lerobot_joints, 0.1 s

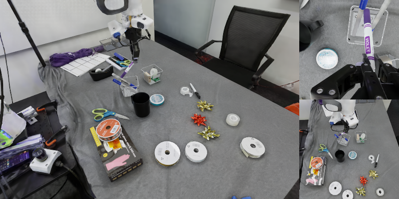R joints 14 23 -22 -108 13 127 4, 615 -60 213, -4 5 -100, 34 94 3, 14. Camera 264 -721 618, 40 62 -67, 82 -57 -5
{"j1.pos": 13.6, "j2.pos": 22.7, "j3.pos": -21.7, "j4.pos": -108.0, "j5.pos": 12.6, "j6.pos": 126.6, "j7.pos": 3.9, "grip.pos": 16}

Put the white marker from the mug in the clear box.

{"j1.pos": 14.5, "j2.pos": 28.5, "j3.pos": -21.5, "j4.pos": -104.7, "j5.pos": 14.0, "j6.pos": 127.1, "j7.pos": 9.8, "grip.pos": 0}
